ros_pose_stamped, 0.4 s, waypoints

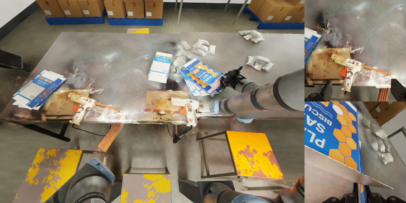R 663 -490 88, 88 8 -48, 44 -56 71, 13. L 374 364 430, 50 1 -87, 0 -100 -2, 87. Camera 132 -2 655, 51 -2 -86, -2 -100 1
right_pose: {position: {x: 0.6626, y: -0.4899, z: 0.0877}, orientation: {x: 0.748, y: 0.422, z: 0.467, w: 0.209}}
right_gripper: {position: 0.0130}
left_pose: {position: {x: 0.3742, y: 0.3645, z: 0.4297}, orientation: {x: -0.966, y: 0.001, z: -0.258, w: 0.008}}
left_gripper: {position: 0.0872}

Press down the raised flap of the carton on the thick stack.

right_pose: {position: {x: 0.6209, y: -0.4972, z: 0.1095}, orientation: {x: 0.754, y: 0.417, z: 0.467, w: 0.198}}
right_gripper: {position: 0.0131}
left_pose: {position: {x: 0.3740, y: 0.3642, z: 0.4298}, orientation: {x: -0.966, y: 0.001, z: -0.258, w: 0.008}}
left_gripper: {position: 0.0871}
